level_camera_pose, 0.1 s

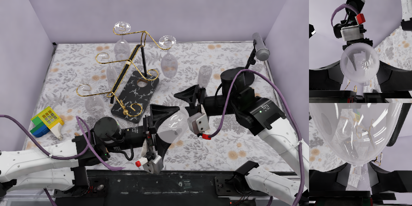R 63 629 380, -92 37 10, -29 -84 46, 48. L 48 590 296, 99 -11 12, 15 90 -41, 76. Camera 940, -2 85 52, 100 2 0
R516657345408537510471416546048 L512647324599489512515590459076

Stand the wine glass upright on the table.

R516657344408537510471416546052 L511649326598491515515590459036
